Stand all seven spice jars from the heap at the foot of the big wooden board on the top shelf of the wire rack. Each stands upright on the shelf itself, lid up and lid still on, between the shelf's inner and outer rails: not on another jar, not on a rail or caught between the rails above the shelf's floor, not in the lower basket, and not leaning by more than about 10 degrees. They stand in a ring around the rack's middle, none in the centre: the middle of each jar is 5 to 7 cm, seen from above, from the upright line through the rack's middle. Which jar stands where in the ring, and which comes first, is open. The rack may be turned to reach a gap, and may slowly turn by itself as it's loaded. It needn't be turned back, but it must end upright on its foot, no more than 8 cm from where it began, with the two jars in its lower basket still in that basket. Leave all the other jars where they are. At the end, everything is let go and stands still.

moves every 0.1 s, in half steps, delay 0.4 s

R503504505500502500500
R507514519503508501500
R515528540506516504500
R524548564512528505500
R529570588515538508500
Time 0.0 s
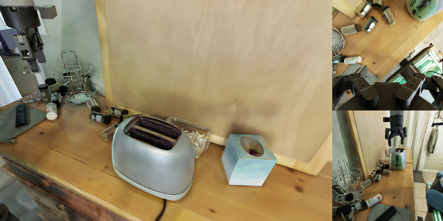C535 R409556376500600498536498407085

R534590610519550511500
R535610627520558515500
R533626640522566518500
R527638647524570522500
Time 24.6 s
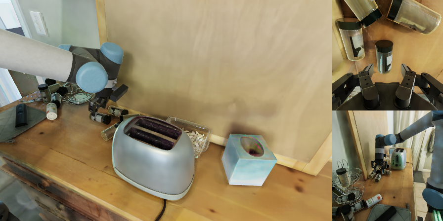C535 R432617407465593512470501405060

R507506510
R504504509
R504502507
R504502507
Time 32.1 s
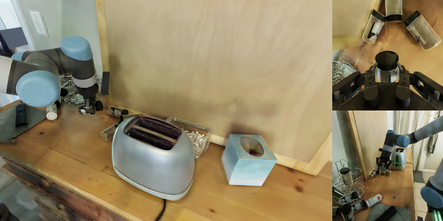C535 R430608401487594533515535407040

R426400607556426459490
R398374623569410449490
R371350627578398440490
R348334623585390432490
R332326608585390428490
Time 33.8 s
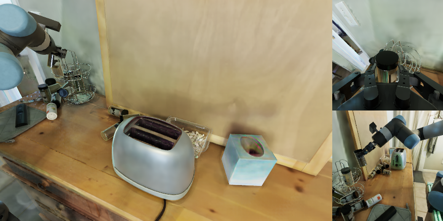C535 R388562432475554581595530509040

hold
hold
hold
hold
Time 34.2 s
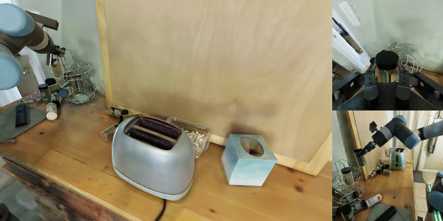C535 R387562432475553581595528511040

hold
hold
hold
hold
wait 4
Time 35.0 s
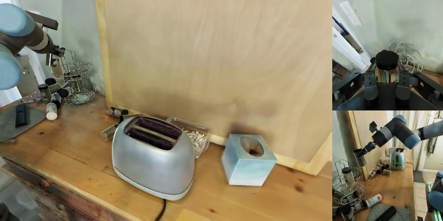C535 R386562432475553581595529511040

hold
hold
hold
hold
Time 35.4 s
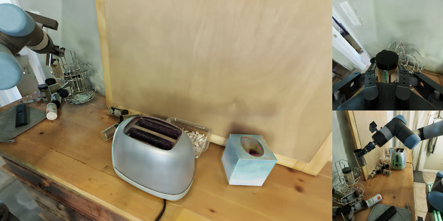C535 R386562432475553581595529511040

hold
hold
hold
hold
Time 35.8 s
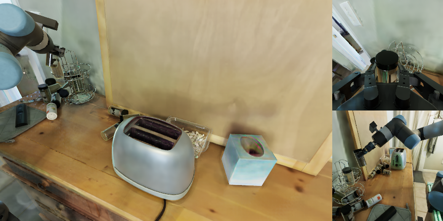C535 R386562432475553581595529511040

hold
hold
hold
hold
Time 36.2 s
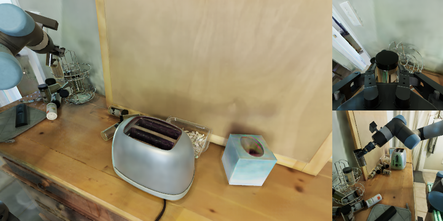C535 R386562432475553581595529511040

hold
hold
hold
hold
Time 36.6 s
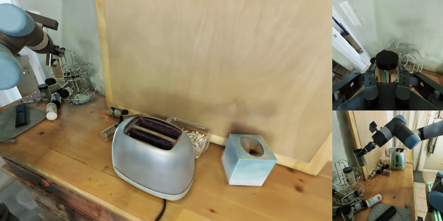C535 R386562432475553581595529511040

hold
hold
hold
hold
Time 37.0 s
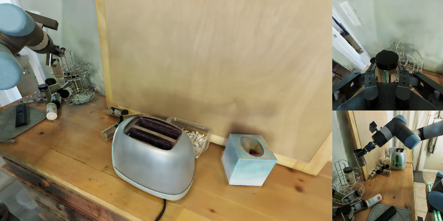C535 R387562432475553581595529511040

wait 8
R503506510508488494490
R504510518514474489490
R507516528521462483490
R508520534525454479490
R509520536529448477490
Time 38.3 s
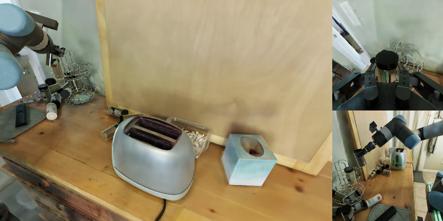C535 R387562432475553581595528511040

R509520538531446476490
R509522538532446475490
R509524536532444475490
R509528531526456481490
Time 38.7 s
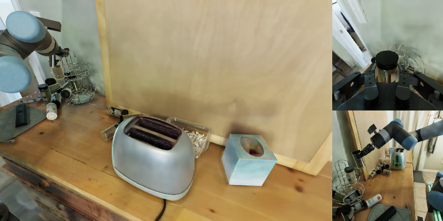C535 R387564435465549580594520529040

R508532525520466486490
R506536517512476492490
R508540512507484496490
R505542506504490498490
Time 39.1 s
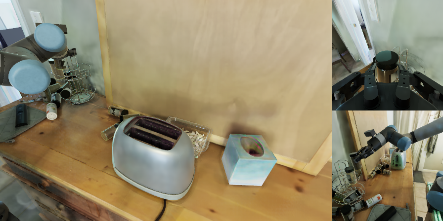C535 R388567439453543577587507549040

R506542504502492499490
R505544502500494500490
R505546502500494500490
R504542500500494500490
